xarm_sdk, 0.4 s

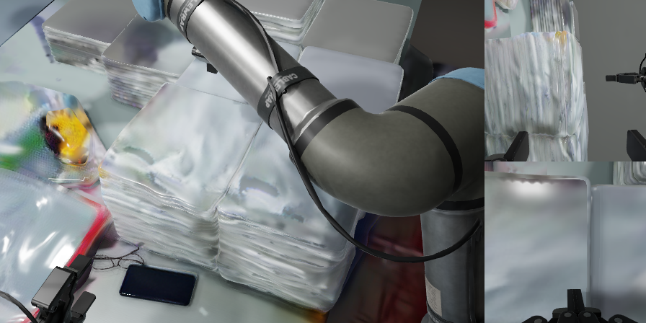R 496 -707 342, 3 0 -100, 0 -100 0, 0. L 500 -244 286, 5 -98 -19, -5 -20 98, 88. Camera 151 0 971, 24 -60 -76, -93 -37 0
right.set_servo_cartesian([496.3, -707.3, 342.0, -179.9, -1.7, -0.2])
right.set_gripper_position(0)
left.set_servo_cartesian([499.6, -243.5, 286.1, 101.2, -3.6, 2.3])
left.set_gripper_position(850)

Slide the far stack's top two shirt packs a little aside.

right.set_servo_cartesian([512.5, -759.2, 294.4, -179.9, -0.1, -0.3])
right.set_gripper_position(2)
left.set_servo_cartesian([517.6, -326.9, 264.2, 90.1, -0.2, -0.4])
